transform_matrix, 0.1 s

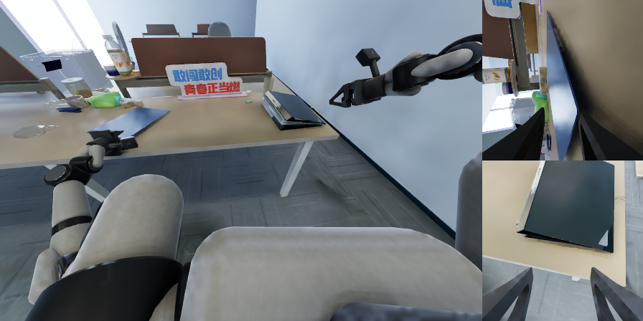R 547 -281 190, 74 27 -61, 34 -94 0, 54. L 544 573 37, 97 6 -26, -25 -4 -97, 33. Base. Camera 64 62 383, 69 0 -72, 0 -100 0
right matrix: 0.575 0.343 0.743 0.547 0.208 -0.939 0.273 -0.281 0.792 -0.002 -0.611 0.190; gripper: 0.054
left matrix: 0.068 -0.253 0.965 0.544 -0.997 -0.043 0.059 0.573 0.027 -0.966 -0.256 0.037; gripper: 0.033
base: 0.000 0.000 0.000

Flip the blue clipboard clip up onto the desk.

right matrix: 0.575 0.344 0.742 0.547 0.208 -0.939 0.274 -0.281 0.791 -0.003 -0.611 0.190; gripper: 0.055
left matrix: 0.082 -0.202 0.976 0.540 -0.994 -0.090 0.065 0.577 0.074 -0.975 -0.208 0.048; gripper: 0.013
